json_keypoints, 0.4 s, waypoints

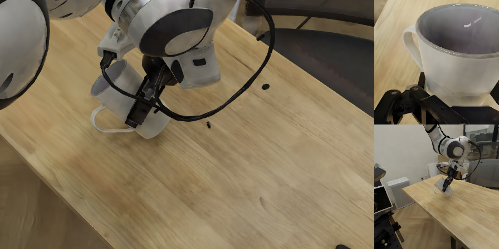R 562 222 70, -30 26 -92, 88 45 -16, 75. Camera 196 -247 894, 40 39 -83, 69 -72 0
{"arm": {"points": [598.5, 190.7, 180.4, 520.5, 200.1, 77.9, 604.3, 243.4, 62.6]}}

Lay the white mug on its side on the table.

{"arm": {"points": [560.5, 222.7, 191.0, 516.7, 198.8, 78.4, 565.7, 221.7, 68.0]}}
